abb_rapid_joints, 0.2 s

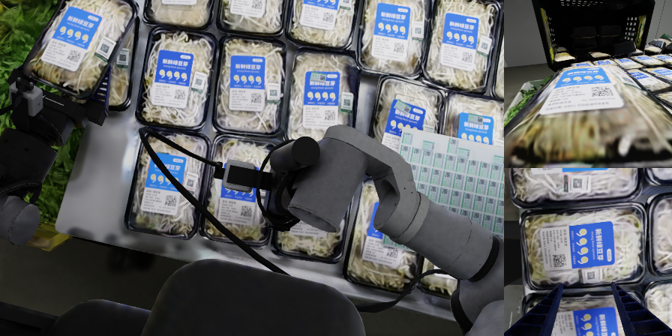R joints -51 -35 54 -112 -57 86 -106, 288 -11 92, 0 32 -95, 100 3 1, 66. L joints 13 51 -18 -98 56 -23 102, 428 339 145, 98 -19 -9, -19 -98 0, 98. Camera 143 -12 1122, 17 4 -98, 21 -98 0
T_ROB_R: MoveAbsJ [-51.2,-34.9,54.1,-112.5,-57.3,85.9,-106.4], vmax, fine, tool0;
T_ROB_R: g_MoveTo 66.0;
T_ROB_L: MoveAbsJ [12.5,50.7,-17.9,-97.8,55.9,-23.0,102.2], vmax, fine, tool0;
T_ROB_L: g_MoveTo 98.0;

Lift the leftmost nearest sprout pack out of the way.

T_ROB_R: g_MoveTo 65.8;
T_ROB_L: MoveAbsJ [9.7,53.1,-20.1,-95.2,55.3,-22.6,99.3], vmax, fine, tool0;
T_ROB_L: g_MoveTo 91.9;
